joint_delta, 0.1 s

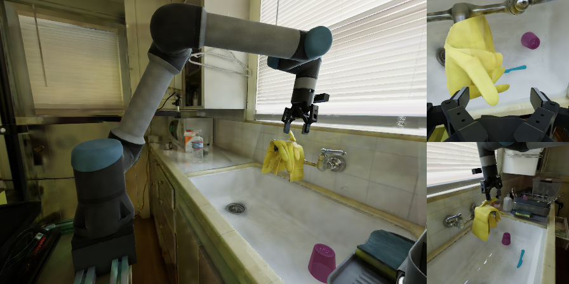R joints -199 -62 67 -83 -97 -10, 638 -111 256, -23 -4 -97, -15 -99 8, 85. Camera 70 -549 338, 45 88 -18, 89 -45 1

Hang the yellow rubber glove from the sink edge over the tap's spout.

R490474468552498490499
